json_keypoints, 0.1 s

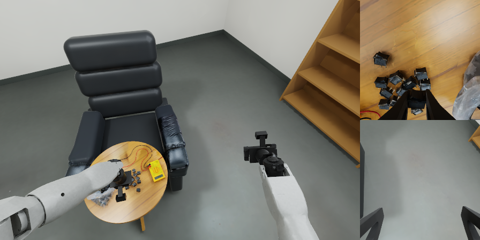R 589 -299 284, 78 -11 -62, 0 -99 17, 89. L 484 350 76, 0 0 -100, -22 98 0, 20. Base. Camera 160 60 1022, 63 0 -78, 0 -100 0
{"right": {"points": [495.8, -286.0, 358.5, 589.4, -245.0, 275.2, 589.0, -352.9, 293.4]}, "left": {"points": [484.2, 349.8, 195.6, 480.0, 369.7, 75.7, 488.8, 330.9, 75.6]}, "base": [0.0, 0.0, 0.000]}

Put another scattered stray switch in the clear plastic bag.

{"left": {"points": [486.2, 350.0, 198.7, 484.2, 361.8, 78.7, 489.5, 338.7, 78.7]}}
